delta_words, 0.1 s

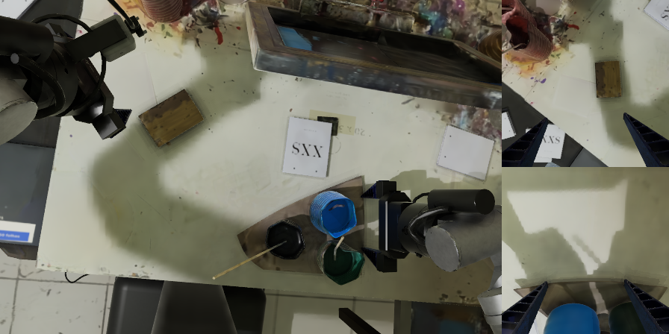R 357 859 -79, -10 99 0, -1 0 -100, 103. L -121 687 154, 34 91 22, 54 0 -84, 101. Camera 873, 14 99 4, 99 -14 0

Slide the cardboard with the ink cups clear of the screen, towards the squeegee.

R left 4 near 4 tipaway 0 L right 0 tipaway 0 open 1
